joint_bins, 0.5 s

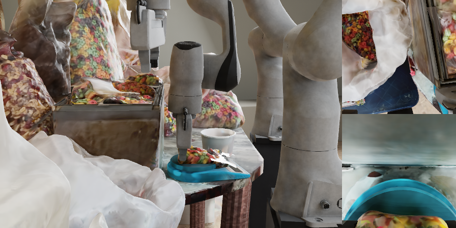R joints 28 27 25 -134 -34 157 120, 282 111 64, 4 0 -100, 11 -99 0, 68. L joints 0 -37 0 -158 0 119 46, 332 310 312, -2 -1 -100, -1 -100 1, 78. Camera 184 1150 386, 12 -97 -21, -99 -12 0

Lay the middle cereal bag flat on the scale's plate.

127 128 129 129 129 126 127 255 128 128 128 128 128 128 128 255
